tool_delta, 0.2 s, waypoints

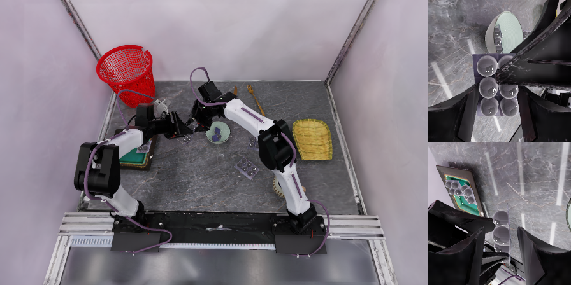R -125 833 555, -60 77 22, 76 63 -17, 46. L -146 839 530, 77 48 43, 60 -76 -23, 50. Camera 956, -3 87 49, 100 4 0

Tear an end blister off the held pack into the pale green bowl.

R500500500500500499495 L499500500500499500493
